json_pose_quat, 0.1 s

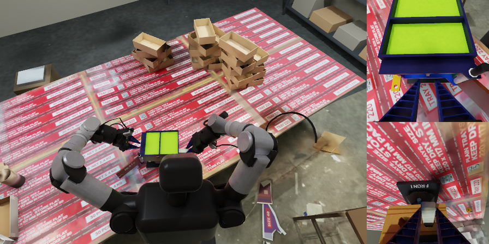R 325 -65 132, -2 54 -84, -100 3 5, 26. L 364 204 161, -3 -75 -66, -100 4 0, 28. Camera -200 -37 1220, 55 -1 -83, -6 -100 -3
{"right": {"position": [0.325, -0.065, 0.132], "rotation": [0.184, -0.664, 0.694, 0.210], "gripper": 0.026}, "left": {"position": [0.364, 0.204, 0.161], "rotation": [0.297, 0.632, -0.657, 0.284], "gripper": 0.028}}

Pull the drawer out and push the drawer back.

{"right": {"position": [0.323, -0.094, 0.131], "rotation": [0.184, -0.663, 0.694, 0.211], "gripper": 0.000}, "left": {"position": [0.364, 0.204, 0.162]}}
